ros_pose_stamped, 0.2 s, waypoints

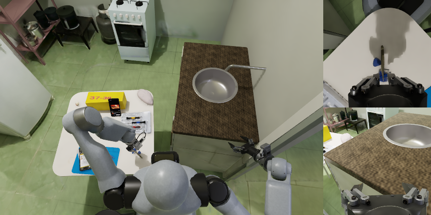R 294 -435 242, 74 34 -58, 41 -91 -1, 90. L 321 201 47, 0 0 -100, -73 68 0, 19. Camera -110 8 1317, 52 -1 -85, -4 -100 -2
right_pose: {position: {x: 0.2937, y: -0.4346, z: 0.2420}, orientation: {x: -0.870, y: -0.182, z: -0.448, w: 0.102}}
right_gripper: {position: 0.0898}
left_pose: {position: {x: 0.3207, y: 0.2008, z: 0.0474}, orientation: {x: 0.398, y: -0.917, z: 0.002, w: 0.002}}
left_gripper: {position: 0.0185}

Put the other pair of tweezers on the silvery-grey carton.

left_pose: {position: {x: 0.3159, y: 0.1963, z: 0.0445}, orientation: {x: 0.398, y: -0.917, z: 0.002, w: 0.002}}
left_gripper: {position: 0.0174}
